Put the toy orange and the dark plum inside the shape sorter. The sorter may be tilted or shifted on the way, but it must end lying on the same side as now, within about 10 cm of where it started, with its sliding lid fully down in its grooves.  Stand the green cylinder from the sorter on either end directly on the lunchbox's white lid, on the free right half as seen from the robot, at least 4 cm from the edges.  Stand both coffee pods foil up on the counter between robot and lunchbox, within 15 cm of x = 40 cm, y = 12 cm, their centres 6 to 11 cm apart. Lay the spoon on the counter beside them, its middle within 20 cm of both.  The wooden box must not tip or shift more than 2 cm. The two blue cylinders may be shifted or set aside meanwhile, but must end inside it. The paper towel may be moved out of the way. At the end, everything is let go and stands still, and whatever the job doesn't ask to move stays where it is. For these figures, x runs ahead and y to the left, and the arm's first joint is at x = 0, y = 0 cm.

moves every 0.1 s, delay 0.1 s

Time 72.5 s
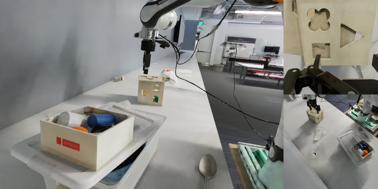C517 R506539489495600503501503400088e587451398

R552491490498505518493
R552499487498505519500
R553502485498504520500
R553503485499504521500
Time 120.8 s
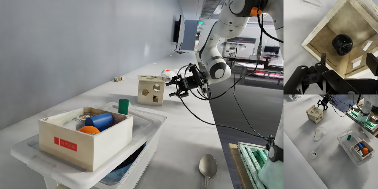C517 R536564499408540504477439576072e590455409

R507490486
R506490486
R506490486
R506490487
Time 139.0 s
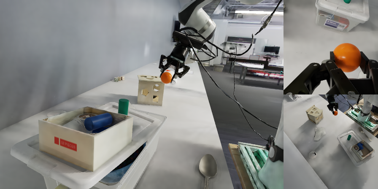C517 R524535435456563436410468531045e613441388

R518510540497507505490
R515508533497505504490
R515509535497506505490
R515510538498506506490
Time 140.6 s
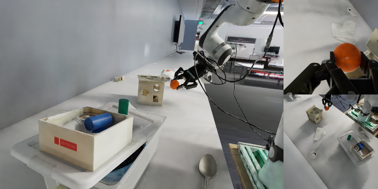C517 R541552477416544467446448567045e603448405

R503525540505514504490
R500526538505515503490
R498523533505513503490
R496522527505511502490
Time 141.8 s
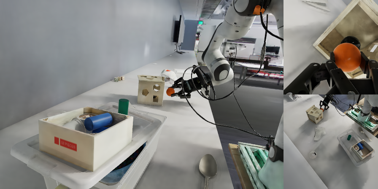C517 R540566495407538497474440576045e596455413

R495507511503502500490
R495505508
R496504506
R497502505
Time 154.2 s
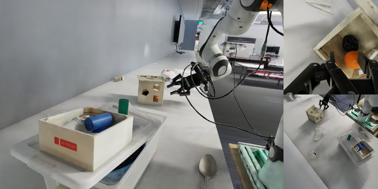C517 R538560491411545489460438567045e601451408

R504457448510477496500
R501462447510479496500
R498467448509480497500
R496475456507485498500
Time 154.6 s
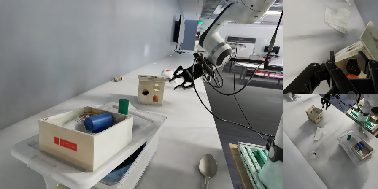C517 R539549477419552473442435549045e608445399

R494478458507485498500
R493480456508484497500
R493482461508486497500
R491481459508486498500
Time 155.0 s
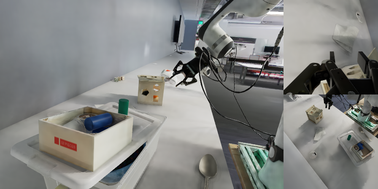C517 R537544465426557464432434533045e614442391

R490480457508485498500
R492482460508486498500
R490483458508485498500
R488483456509485499500
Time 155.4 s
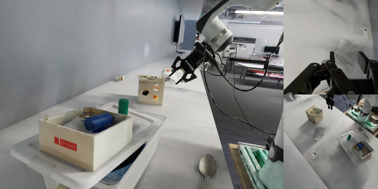C517 R534539454434562457427434516045e620441385

R488485459508486499500
R487486457509486499500
R487486456509485499500
R488487459508486499500
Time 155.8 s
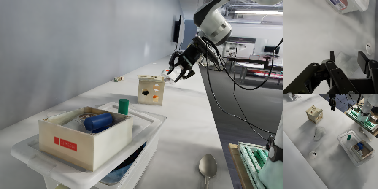C517 R530535442443567453424435498045e624440380

R487487458509485499500
R487488457509484499500
R488490461508486500500
R486490460509485500500
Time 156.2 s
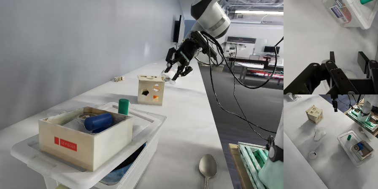C517 R525531430452572451425436480045e628440376

R485491458509484500500
R486492461509485500500
R485492460509485501505
R485492459510484501505
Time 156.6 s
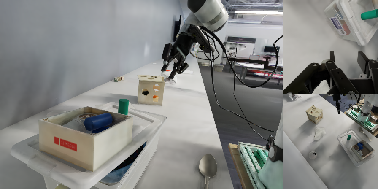C517 R520528419460577450430439463046e630440373

R487494463509485501500
R485494462509484501500
R484494461510483502500
R485495466509484502500
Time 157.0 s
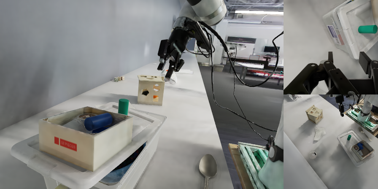C517 R515526407467581452436443448050e631440371

R483494465509482503500
R481494464510481503500
R483495469509483503500
R481495467509482503500
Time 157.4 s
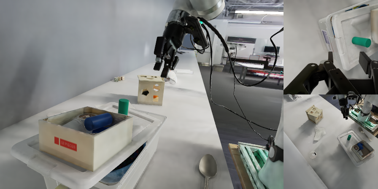C517 R510524396473585455447448433050e632440370

R480496465510480503500
R482497470508482503500
R479498468509481503500
R477500467510479504500
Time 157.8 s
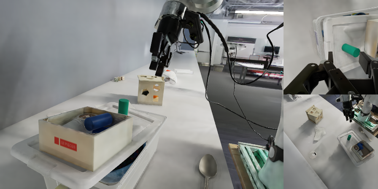C517 R506521386477589460460454421050e631440370

R480501474508482503500
R478502471508481503500
R476503469509479503500
R479503476507483503500
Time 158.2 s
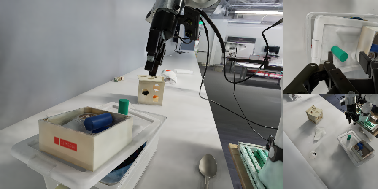C517 R500521376480592465475461411050e628440369

R477503471508481503500
R476503469509479504500
R480503476507482503500
R478504473508481503500
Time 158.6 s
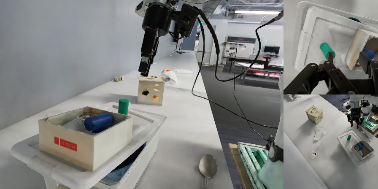C517 R495520367482594470491469405050e625440369

R476506472509478504500
R474507468510476505500
R472508465511474506500
R472509465511473506500
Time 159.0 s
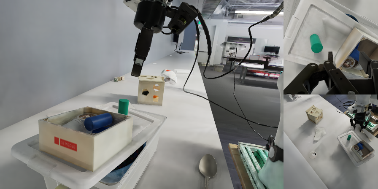C517 R489520359481596477512479403050e621439369

R473509467510474505500
R479508477507480503500
R480509481506482503500
R482510485506483503500
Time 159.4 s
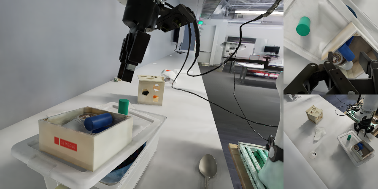C517 R484521350480596483531490406050e616440369

R483510485506483504500
R486509487505486502500
R488509489504487502500
R489508491503488501500
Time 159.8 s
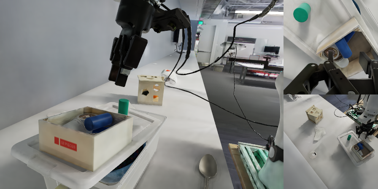C517 R480522346477596486543497410050e613440368

R489509492503488501500
R489509492503489501500
R489509491503489502500
R490510491503489502500
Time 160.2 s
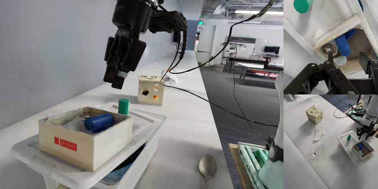C517 R478523344476596488550502413050e612440368

R492509493503491501500
R494508495502493499500
R496507497501495499500
R496507498500495499500
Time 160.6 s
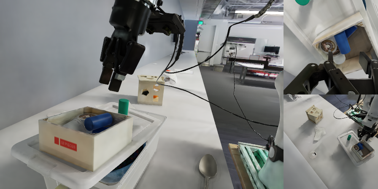C517 R477524343474596489553505415050e611440368

R496507499500496499500
R496507499500496498500
R496506499500497498500
R497504499
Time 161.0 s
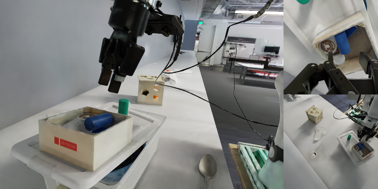C517 R477525343475596489555505417050e610440368

R499502499
hold
R502498501
R503498501
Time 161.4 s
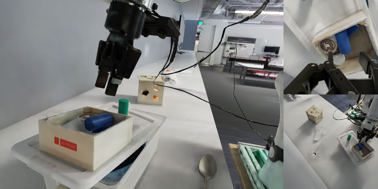C517 R475526342475596488556504418050e608440368

R503499502
R504499501
R504499501
R503499500
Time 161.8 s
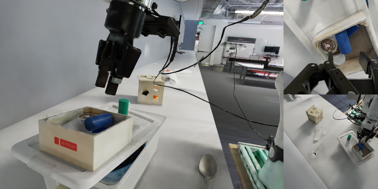C517 R476526342476596488556504417050e608440368

R502499500
R502499500
R496502493503493503500
R490505486506486506500
R482511482508482509500
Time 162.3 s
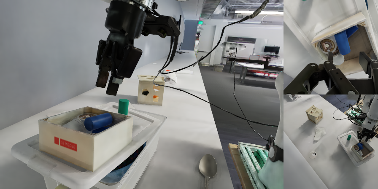C517 R476526341476596489561506421050e607441368

R477516482508482510500
R476519484507484509500
R478521487506487508500
R480519489505489507500
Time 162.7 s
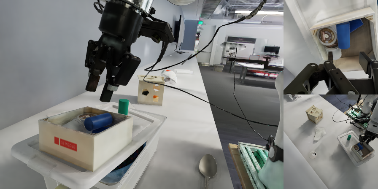C517 R471529337471595492572516433050e605441368

R483516490504491506500
R485513491503492506500
R486511491502493505500
R487510491502494505500
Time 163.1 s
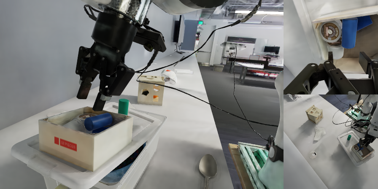C517 R468532335469595492577520439050e601442368

R487510491502494505500
R487510491502494505500
R489508492502496504500
R491507493501497504500
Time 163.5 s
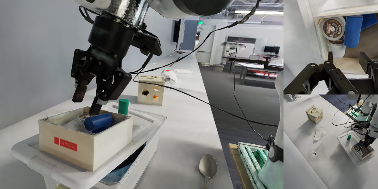C517 R467534335467594493579523443050e600442368

R492505494500498504500
R493504494500499503500
R494504495500499503500
R494504495
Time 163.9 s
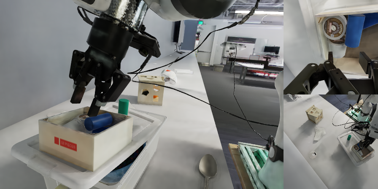C517 R466534334466594493579524444050e599442368

R495504496
R497504498
R499503500
hold
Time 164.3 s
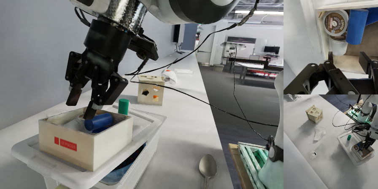C517 R465535333465593492580526445050e598443368

hold
hold
hold
hold
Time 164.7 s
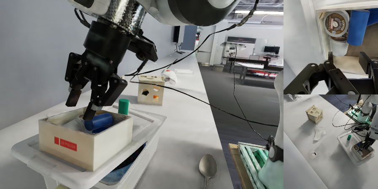C517 R464535333464593492579526445050e598443368

hold
hold
hold
hold
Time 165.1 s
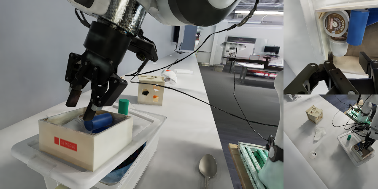C517 R464535333465593492579526444050e598443368

hold
R498508500498495501500
R496517500496490503500
R494523499496489502500
R492527499496490502500
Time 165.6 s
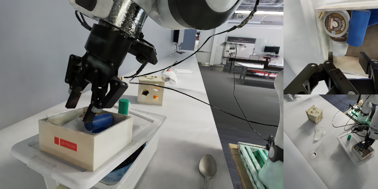C517 R464538333463592489581526448050e597443368

R490525497497493500500
R490522496497495499500
R495513494495496496500
R500507493494497493500
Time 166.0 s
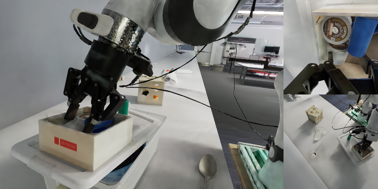C517 R463543333463592486583526450050e595444368

R505506491493497490500
R508506490493496487500
R506507491494496489500
R504500492496496491500
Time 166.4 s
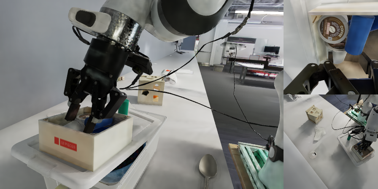C517 R465542332468593481584518449050e595444368

R501494493497496493500
R500495494497496495500
R498496494497497496500
R498498495497497497500
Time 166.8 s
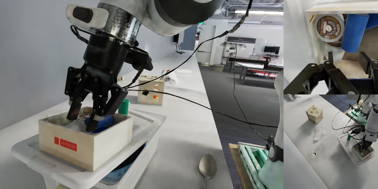C517 R466541331471594481585516449050e594444368

R498499495497497497500
R498499495497497497500
R498499495497496497500
R497499496498497497500
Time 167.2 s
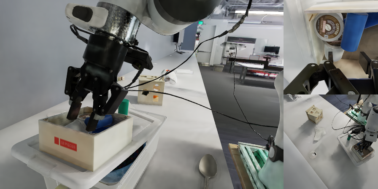C517 R466541331472594479585514450050e594444369

R497500497499498498500
R497501498
R499502498
hold
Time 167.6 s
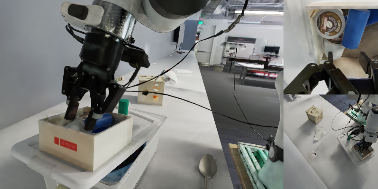C517 R465541330474594478586512451050e593444369

hold
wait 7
R499500504503503503500
R497501506507506506500
R494504509510509509500
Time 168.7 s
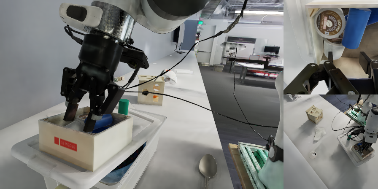C517 R464541331474594480586513451050e592445369

R494508508511511510500
R496512502507508508500
R496515499504505506500
R497512497500503502500
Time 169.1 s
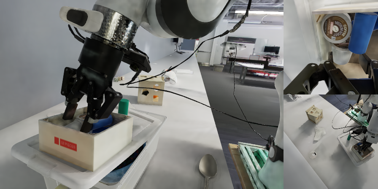C517 R463543332467594490581523447050e592445368

R498510497497503498500
R500506495494503494500
R502504493492503491500
R500496495494501492500
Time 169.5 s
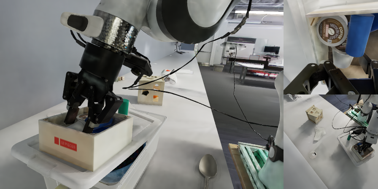C517 R464545332471595487581517443050e592445369

R496488497496500495500
R495489498498499498500
R496494498
R497499498
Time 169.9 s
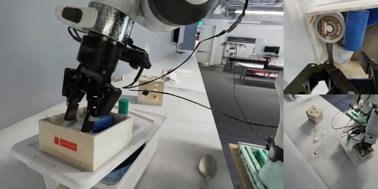C517 R464541331474595484581513443050e591445369

R498502498
R499502498
R498502498
R498502498
R498502499
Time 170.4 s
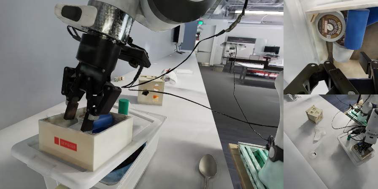C517 R464541331474595484581513443050e591445369

R498502499
hold
hold
hold
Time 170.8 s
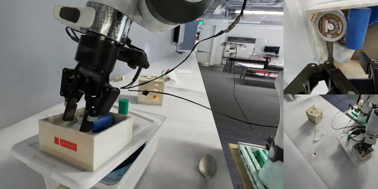C517 R463542331475595484581512443050e590445369

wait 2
R503501501502505502500
R505502502503509504500
R503507502503510504500
R502510501503508505500
R501511501502506504500
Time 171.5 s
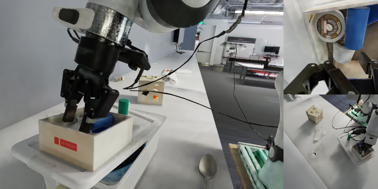C517 R463543331473595486578513439050e590445369

R501509502502505504500
R499509502502504504500
R498509501502503504500
R497510500501503503500
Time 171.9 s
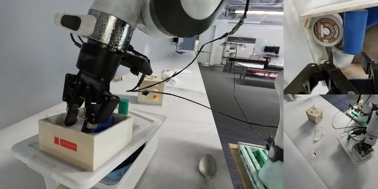C517 R464545331472595488577514438050e590445369

R496511500501503503500
R496509500501503503500
R497506500501503503500
R497504500501503504500
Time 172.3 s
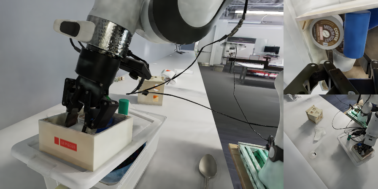C517 R463548331473595487577514438050e589446369

R498502500501502504500
R498501501501502504500
R499502501501502503500
R500502501501502502500
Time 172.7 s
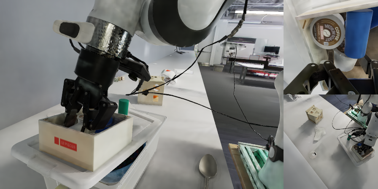C517 R462548331471595488576515437050e589446369

hold
hold
R501499502
R501498502
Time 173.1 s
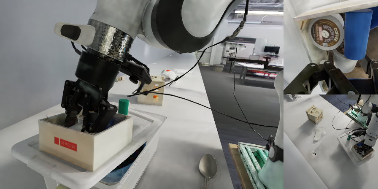C517 R462549331470595489575517436050e589446368

R501498501
R501498501
R501498500
R501498500501500500460
R502499500501500500460
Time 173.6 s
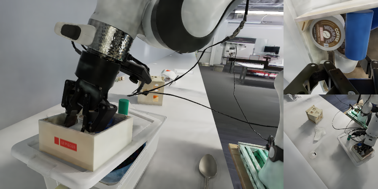C517 R462548331469595489575517436046e589446368

R502500500500500500460
R502501500500500500460
R500492499500500500460
R498484498500500500460
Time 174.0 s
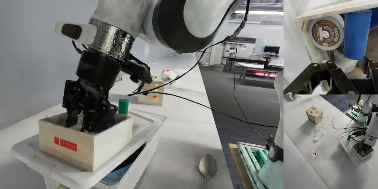C517 R463548331469595489575517437045e590446368

R499470498
R500460499
R508451502
R515445504
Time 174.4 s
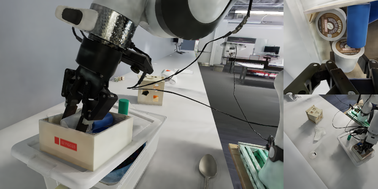C517 R462539331467594490575520436045e594444368

R514460503
R510476502499499497490
R505492500499498497490
R502501500498498497490
